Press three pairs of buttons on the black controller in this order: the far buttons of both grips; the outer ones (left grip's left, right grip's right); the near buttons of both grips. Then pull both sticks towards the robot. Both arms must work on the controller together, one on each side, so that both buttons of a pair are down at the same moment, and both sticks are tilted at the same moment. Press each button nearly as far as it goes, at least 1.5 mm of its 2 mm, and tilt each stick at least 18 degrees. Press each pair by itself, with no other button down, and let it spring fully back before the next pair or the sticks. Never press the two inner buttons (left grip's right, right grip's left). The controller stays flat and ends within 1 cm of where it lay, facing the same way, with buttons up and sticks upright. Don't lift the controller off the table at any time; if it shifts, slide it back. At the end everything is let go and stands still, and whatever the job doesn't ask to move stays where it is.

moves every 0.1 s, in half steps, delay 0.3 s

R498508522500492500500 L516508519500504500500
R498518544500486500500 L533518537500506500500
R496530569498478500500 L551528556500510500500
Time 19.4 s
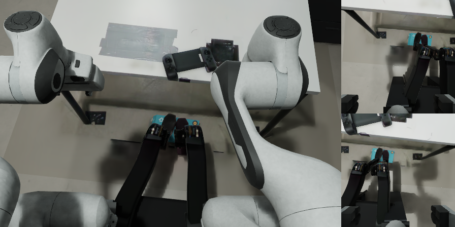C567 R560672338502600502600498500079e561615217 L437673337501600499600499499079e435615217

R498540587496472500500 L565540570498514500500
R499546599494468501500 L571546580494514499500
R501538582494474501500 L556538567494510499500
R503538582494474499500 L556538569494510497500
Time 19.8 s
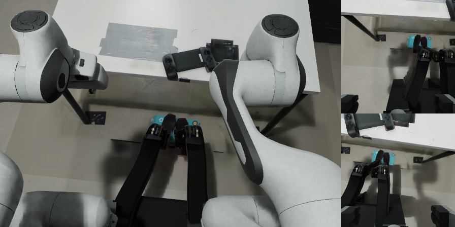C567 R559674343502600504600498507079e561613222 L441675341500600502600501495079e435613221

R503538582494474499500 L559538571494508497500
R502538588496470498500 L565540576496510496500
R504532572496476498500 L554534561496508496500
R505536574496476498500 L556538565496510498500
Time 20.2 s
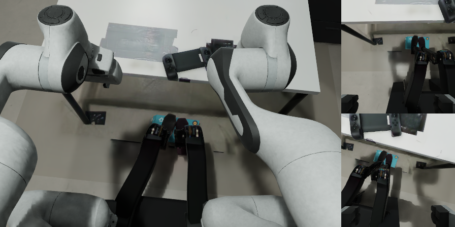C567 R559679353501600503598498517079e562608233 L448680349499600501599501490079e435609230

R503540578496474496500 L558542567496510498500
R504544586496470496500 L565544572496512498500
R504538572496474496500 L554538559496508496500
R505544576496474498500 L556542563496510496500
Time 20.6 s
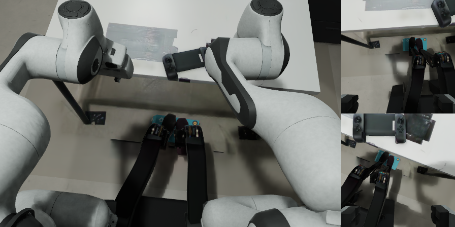C567 R558684363500600503596499528079e562606244 L455684357499600501599501484079e436607241

R505546580498472498500 L556546567496510496500
R504550586498470498500 L563550573496512498500
R502542570498476498500 L552544560496510498500
R501546572496476498500 L554548563496512498500
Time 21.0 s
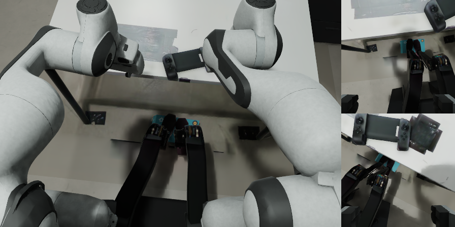C567 R558689373500600502592499540079e562605256 L462689365499600501598501479079e438605252

R501548576496474498500 L554550565496512498500
R499552582498470500500 L559554571498514500500
R500544570498476500500 L548546560498512500500
R501550572498476500500 L548550562498512502500
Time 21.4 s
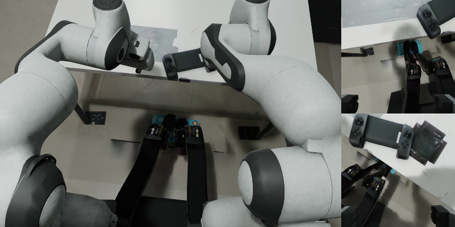C567 R557695383501600502586498551079e561606268 L470695374500600500597500474079e440606264

R499554574496474500500 L548554566498514502500
R497558581496470502500 L553558572498516504500
R498548568498476502500 L544550560498512504500
R498554570498476502500 L546556562498514502500
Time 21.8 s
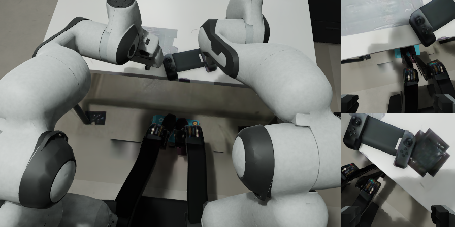C567 R557700391502600502580498560079e560608277 L477700380501600500595499470079e442607273

R499556572498476504500 L548558566500514502500
R497560579498472504500 L553564572500516502500
R498550566498478504500 L543554558500512504500
R498556568498478504500 L546558560500512502500
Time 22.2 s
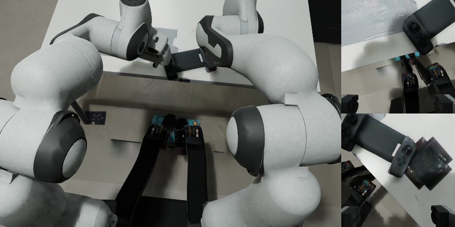C567 R557707400502600501572498569079e559612288 L483707388501600500594499465079e444610284

R498556568498478504500 L544558560500512502500
R500556566498476504500 L543556558500512502500
R500552562498478504500 L539552555500512502500
R501542550498484504500 L532544545500510502500
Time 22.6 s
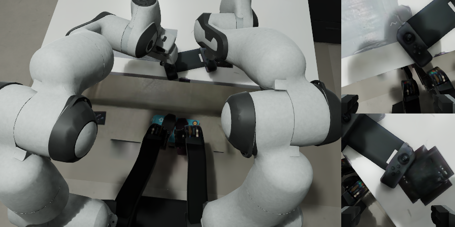C567 R556714408502600501564498577079e558617297 L489714395501600500591499460079e447615293

R500536542498486504500 L526538538500510504500
R499530536499488506500 L521532532500508504500
R499526530499488506500 L519528528500508502500
R498524526499490506500 L518526526500508502500
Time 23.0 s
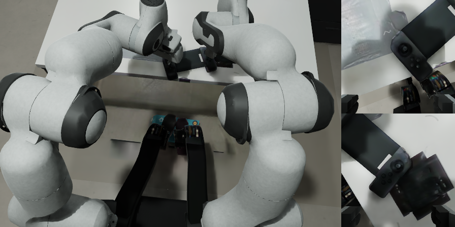C567 R556720416502600501556498583079e558622305 L495720401501600499590499456079e449620301

R498524524498490504500 L516524525500506502500
R498524522498492504500 L514524523500506502500
R500524522498492504500 L514526523500506504500
R500524522498492504500 L514526521500506504500
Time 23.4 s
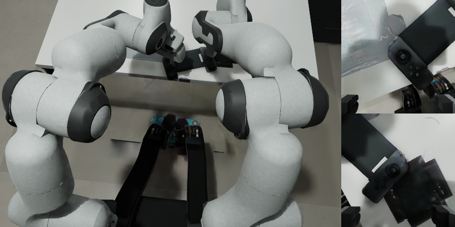C567 R556722419502600501553498585079e558624308 L497722403501600500589499454079e450623304

R502520518498492504500 L512522517500506504500
R501516514498494504500 L509518513
R501512512498496504500 L507514511
R501510508498496504500 L505512510
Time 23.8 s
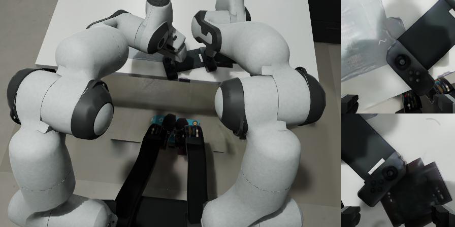C567 R556724421502600501551498586079e557626310 L498724405501600500588499453079e451624306

R501510508498496504500 L503510510
R501510506498496504500 L503510508
R503510506 L503508506
R502508504 L502506502
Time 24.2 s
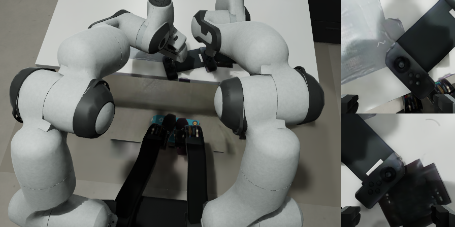C567 R556725422502600501550498587079e558627311 L499725406500600500588500452079e452625307

R500504502
hold
R496498498 L498496498
R498496498 L498496496
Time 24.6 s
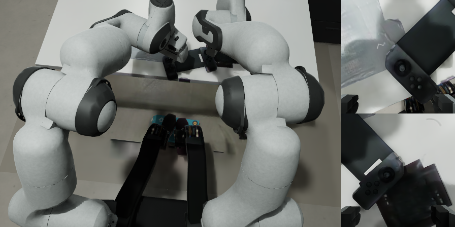C567 R556726422501600500549499587079e558628312 L499726407500600500587500451079e452626308

R500496496 L498496496
R500498496 L498496496
R500498496 L498496496
L498496496
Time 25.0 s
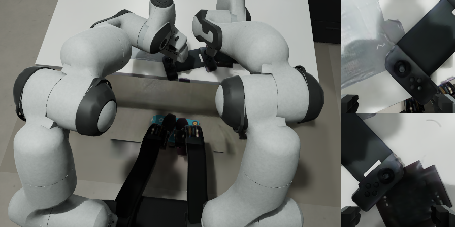C567 R556726423500600500548500587079e558628312 L499726407500600500587500451079e452627309

L498496496
L498496496
L498496498
L498496498
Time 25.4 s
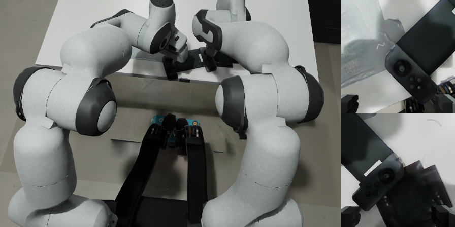C567 R556726423500600500548500587079e558628312 L499726407500600500587500451079e452627309

L498496498
L498496498
L498496498
hold
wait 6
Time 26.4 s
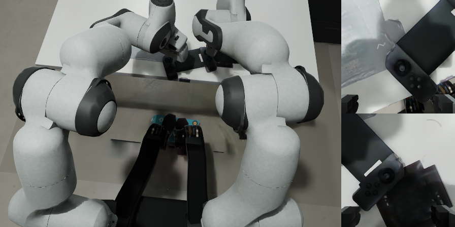C567 R556726423500600500548500588079e558628312 L499726407499600500587500451079e452626308

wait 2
R497514508 L495516507
R491528517 L489528515
R488540525 L486540523
R487550531 L487546531
R489552539 L491550535
R492546543502504500500 L497544536
R494540545504506500500 L504540540
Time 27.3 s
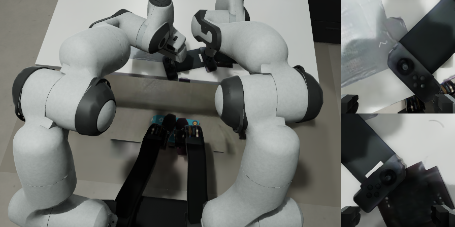C567 R555727422500600499548501588079e558629313 L497727407499600499587500451079e452627309

R494534543504506502500 L506534540
R494532541504506502500 L506532540
R495530539504504500500 L506530540
R495530539504504500500 L504530540
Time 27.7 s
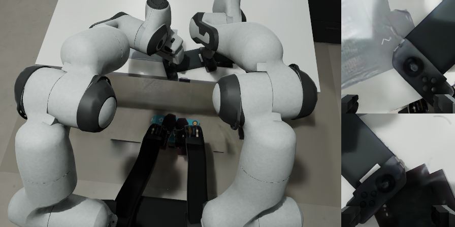C567 R554732424500600498548502588079e557632316 L495731408499600498587500451079e451629311

R495530539504504500500 L504530540
R495526535504504500500 L505526538
R497522532504504500500 L507524534
R497518528 L507520532
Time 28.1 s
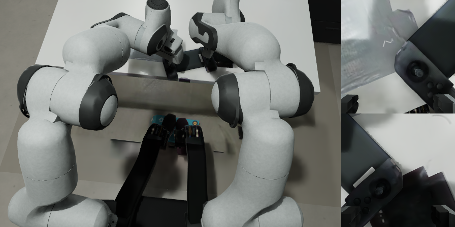C567 R553734426500600498548502587079e557634317 L495733410499600498587500451079e452630313

R496514526 L507518530
R498514524 L507516528506502497500
R498514524 L507516528
R498514522 L506516524
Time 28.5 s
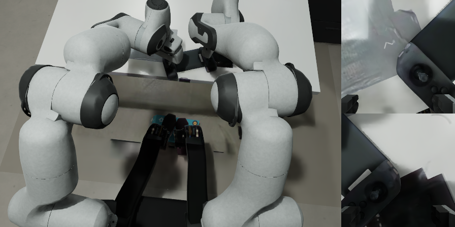C567 R553736427500600498549502587079e557635319 L495735411499600498587500451079e452631314

R498514518 L506514518
R499508510 L505508510
R498502504 L502502504
L502496498
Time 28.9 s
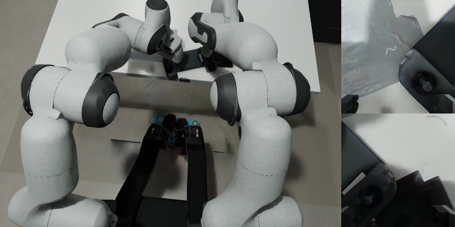C567 R553737429500600499550501587079e557637320 L495736413500600500587500450079e452633315

R500494498 L502494496
R500494496 L499494494
R500494496 L499494494
R500494496 L499494494
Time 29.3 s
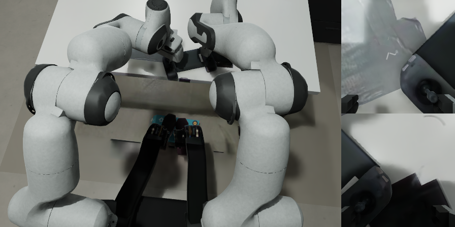C567 R553738430500600500550500587079e557638321 L496737415500600500587500450079e452634316

R500496496 L499494494
R502496496 L497494494
R502496496 L497494494
R502496496 L496494496
R502496496 L495496494
R502496496 L497498494
R501498494 L497500492
R503500494 L499502492
R503500494 L499502492
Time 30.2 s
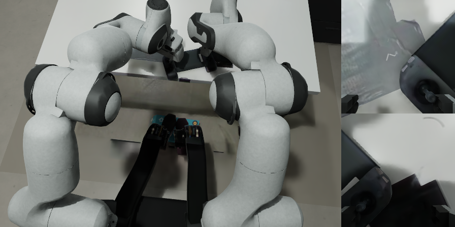C567 R552738430500600500550500587079e557638321 L496737415500600501587500450079e452634316

R503502494 L499500494
R503502494
R503502494
R504500496
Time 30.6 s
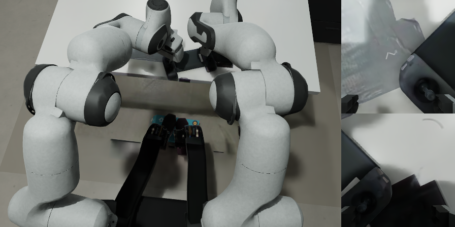C567 R552737431500600500550500587079e557638321 L496737414500600500587500450079e452634316

hold
hold
hold
hold
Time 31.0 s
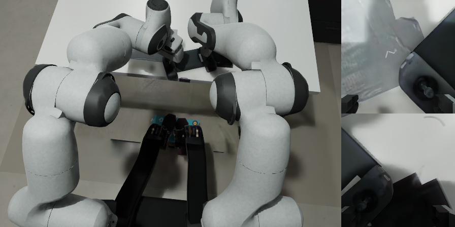C567 R553737430500600500550500586079e557638321 L496736414500600500587500450079e452633316

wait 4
R500506502 L500506504
R498512504 L503512508
R498514502 L503514508
R498518502 L503518506
R500520502 L502522504
R500522504 L502526504
R500522504 L502528504
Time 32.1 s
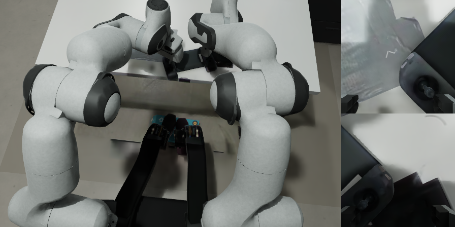C567 R553738429500600499550501587079e557638320 L496737414500600500587500450079e452633316

R500526504 L503528506
R500532502 L505530506
R500536500 L505534506
R500538498 L502536504
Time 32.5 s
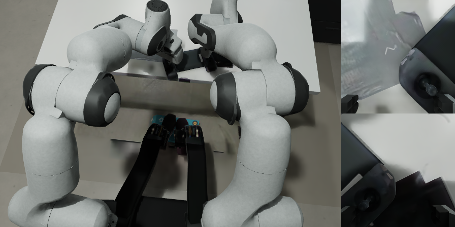C567 R553738429500600499550501587079e557638320 L495738413499600499587500450079e452633316

R500536500 L502534504
R500536500 L502534504
R500536500 L502534504
R500536500 L502534504
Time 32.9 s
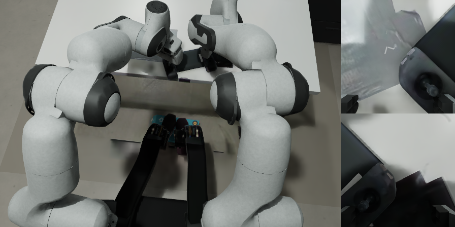C567 R553739429500600499550501587079e557637320 L495738413500600500587500450079e452633315

R500536500 L502534504
R500536500 L502534504
R500536500 L502534504
R500536500 L502534504
R500496500 L502496502
R500458500 L500458500
R500450500 L500450500
R502446498 L498446496
R511462493 L493460487
R523482490 L490478477
R527506488 L488502473
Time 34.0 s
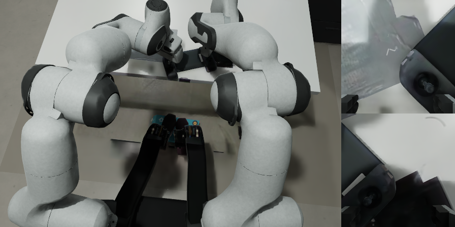C567 R553735429500600499550500587079e557636319 L495735413500600501587501450079e452632314

R527520488 L488516473
R519522490 L488518479
R512522497 L491518489
R504520502504494502500 L496518496
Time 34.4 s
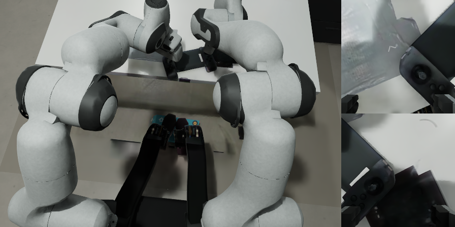C567 R556731427500600499551501586079e558634317 L494731411499600501586501450079e451629312

R501522506504494502500 L498516500
R501524508504494502500 L498518502
R501526508504494502500 L500520504
R503522512504494500500 L501518506
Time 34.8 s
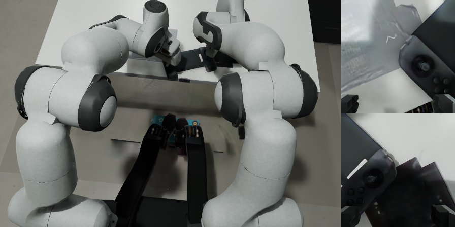C567 R557734426500600498552502585079e559634317 L493734409498600499586501450079e451629311

R503518512504494500500 L501514508
R501516514504494502500 L503510510
R501514516504494502500 L503508510
R501514516504494502500 L503508510
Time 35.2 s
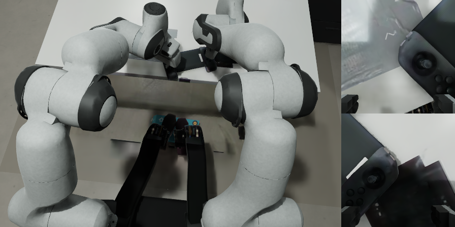C567 R557735425500600498552502585079e559634317 L493736408498600499586501450079e451629311

R501514516504494502500 L503510508
R501514514504494502500 L503510506
R501512510 L505508506
R501506508 L506506503
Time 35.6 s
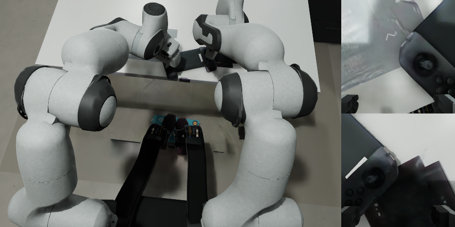C567 R557736425500600498551501586079e559634317 L492736408499600500587501450079e451629312

R499500506 L506502501
R499496506 L506498503
R497494506 L504496504
R498496504 L502496504
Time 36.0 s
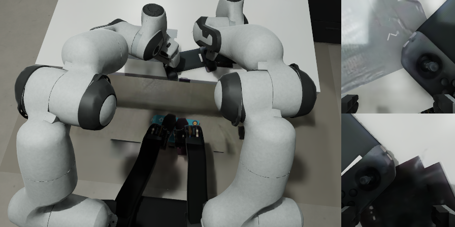C567 R558738426500600500549500587079e559635318 L492737409499600500587501450079e451630312

L500498504
hold
hold
hold
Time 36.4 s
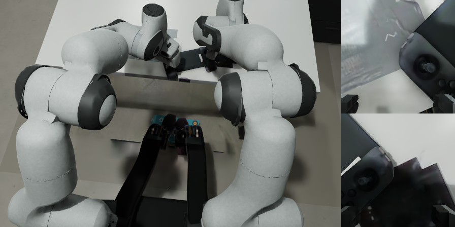C567 R558737427500600501549499587079e559635318 L493737409500600500587500451079e451630312

hold
hold
hold
hold
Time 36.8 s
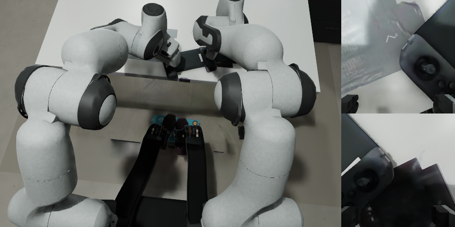C567 R558737427500600500549500587079e559635318 L493737409500600500587500451079e451630312

hold
hold
hold
R500504498 L500504498
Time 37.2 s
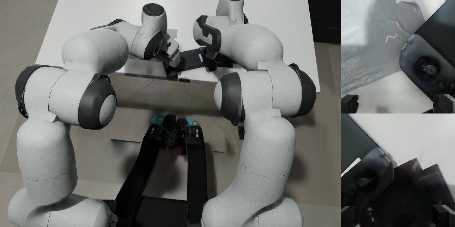C567 R558737427500600500549500587079e559635319 L493737409500600500587500450079e451630313

R500510498 L500508498
R500512496 L500512496
R500514496 L498514496
R500516496 L498514496
R500516496 L497516494
R499520494 L497520494
R499524492 L497526492
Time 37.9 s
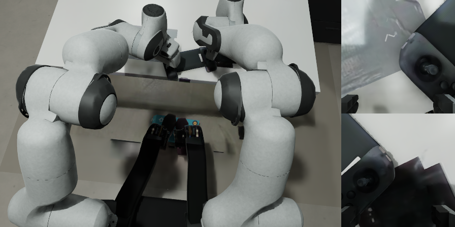C567 R558738426500600499549501587079e559636319 L493738409500600500587500450079e451630313

R499530490 L497530490
R499534488 L495534488
R501536488 L495536486
R501534488 L495536486
R501534488 L495536486
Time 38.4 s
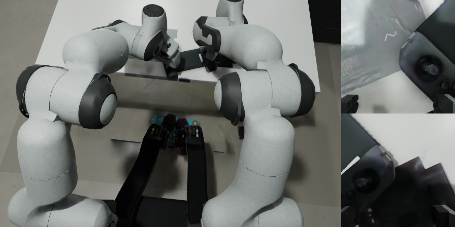C567 R558739426500600499549501587079e559635319 L493738409500600500587500450079e451630313

R499534488 L495536486
R501534488 L495536486
R501534488 L495536486
R501534488 L495536486
R501534488 L495536486
R501534488 L495536486
R499496494 L497496494
R500458500 L500458500
R500448500 L502450500
R500442496 L502444496
R492454481 L511454485
R487470467 L518468474
R484492461 L521486470
R484506457 L519500470
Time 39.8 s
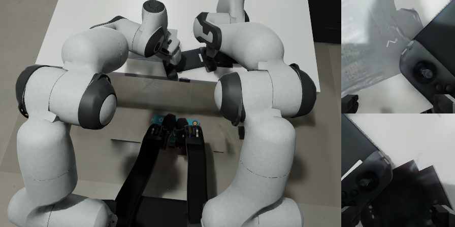C567 R558734428499600500549500587079e559635318 L494734410501600500587499450079e451630313

R488510459 L513504471
R493512466 L508510475500496504500
R495510472 L504514478500494504500
R496510476504504498500 L502518482500494504500
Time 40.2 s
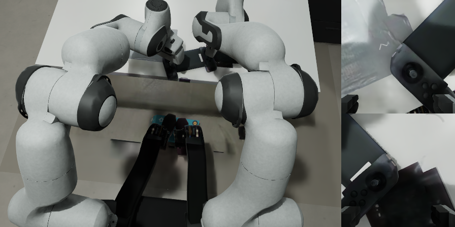C567 R556733425499600499548502587079e559633317 L497733409501600500586499449079e451629312

R496510480504504498500 L501522484502494504500
R494512482504504498500 L501524486502494502500
R495508484506504497500 L501518488502494502500
R495504486506504497500 L501512490504496502500
